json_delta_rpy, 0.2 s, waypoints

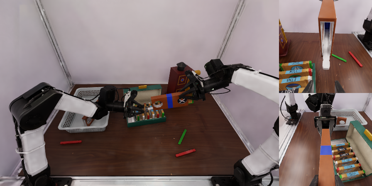R 296 -187 262, 0 91 -41, 100 0 0, 21. L 298 -2 161, 2 -98 -19, -100 -2 2, 30. Camera -176 10 659, 77 0 -63, 0 -100 0

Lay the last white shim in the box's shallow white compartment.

{"right": {"position": {"x": -0.8, "y": 0.4, "z": 0.1}, "rotation": {"roll": 0.4, "pitch": -0.2, "yaw": 0.3}, "grip": 0.00}, "left": {"position": {"x": -1.2, "y": 0.2, "z": 2.3}, "rotation": {"roll": -0.4, "pitch": -1.1, "yaw": -0.1}, "grip": 0.33}}
